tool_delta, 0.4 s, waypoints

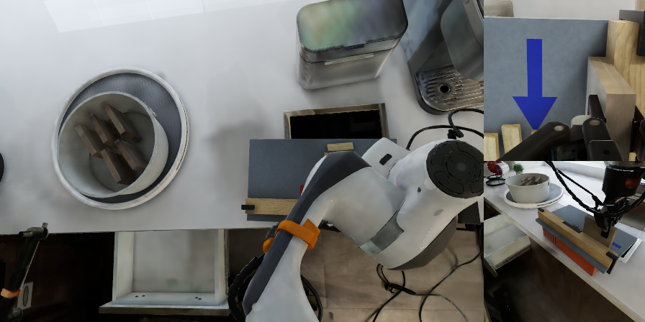R 200 714 47, 4 100 -2, -3 -2 -100, 17. Camera 881, -16 97 18, 99 16 0

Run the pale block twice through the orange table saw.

R338498493501500500483
